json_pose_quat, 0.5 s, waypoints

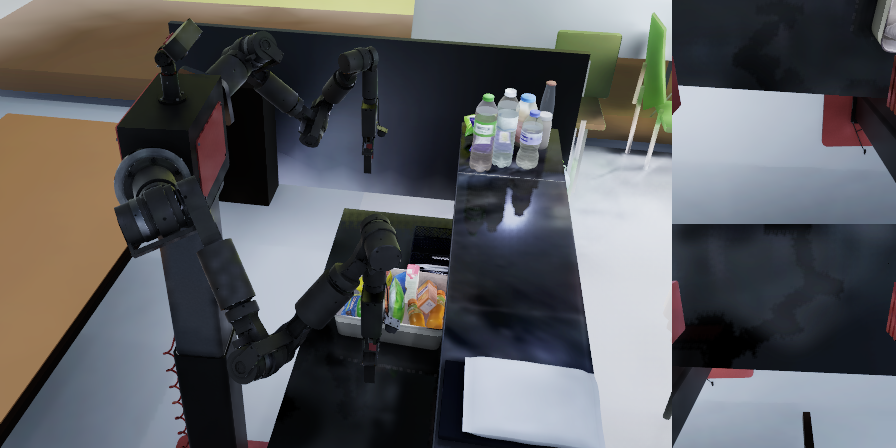R 449 -440 380, 1 1 -100, -4 -100 -1, 86. L 385 441 366, 1 -1 -100, -1 -100 1, 86. Camera 488 -1562 1513, -8 82 -56, 99 10 0
{"right": {"position": [0.449, -0.440, 0.380], "rotation": [0.003, -1.000, 0.020, -0.003], "gripper": 0.086}, "left": {"position": [0.385, 0.441, 0.366], "rotation": [0.006, 1.000, -0.004, 0.007], "gripper": 0.086}}

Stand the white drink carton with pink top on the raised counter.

{"right": {"position": [0.449, -0.440, 0.379], "rotation": [0.004, -1.000, 0.019, -0.003]}, "left": {"position": [0.493, 0.319, 0.254], "rotation": [0.012, 0.993, 0.011, 0.116]}}
